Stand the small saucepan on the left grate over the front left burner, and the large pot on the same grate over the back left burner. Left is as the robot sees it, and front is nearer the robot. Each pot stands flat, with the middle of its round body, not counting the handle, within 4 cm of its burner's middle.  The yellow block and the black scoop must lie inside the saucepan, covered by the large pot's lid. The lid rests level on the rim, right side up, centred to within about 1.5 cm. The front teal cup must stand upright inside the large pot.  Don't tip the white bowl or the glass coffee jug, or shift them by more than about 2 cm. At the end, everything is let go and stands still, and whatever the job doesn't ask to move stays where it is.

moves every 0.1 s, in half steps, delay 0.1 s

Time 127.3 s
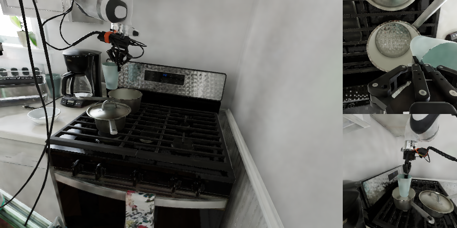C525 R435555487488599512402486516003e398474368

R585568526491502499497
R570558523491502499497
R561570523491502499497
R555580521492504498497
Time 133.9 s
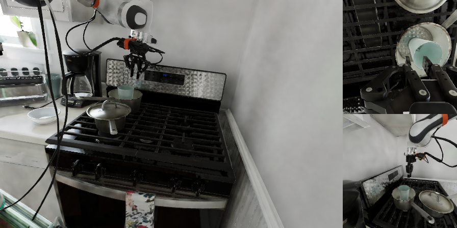C525 R456560484488599507403487521030e407481373

hold
hold
hold
hold
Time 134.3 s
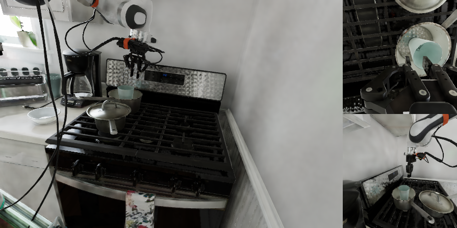C525 R456560483489599507403488521030e407480373

hold
hold
hold
hold
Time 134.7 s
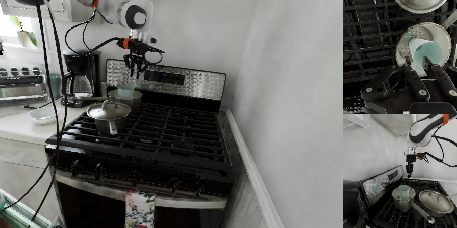C525 R456560483489599507403488521030e407480373

hold
hold
hold
hold
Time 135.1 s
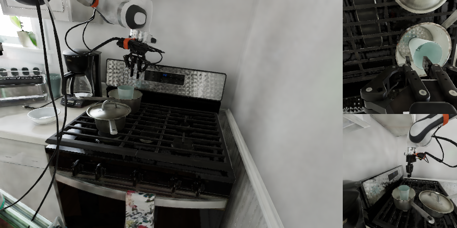C525 R456560483489599507403488521030e407480373

hold
hold
hold
hold
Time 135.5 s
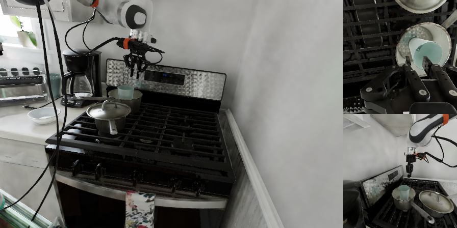C525 R456560483489599507403488521030e407480373

done
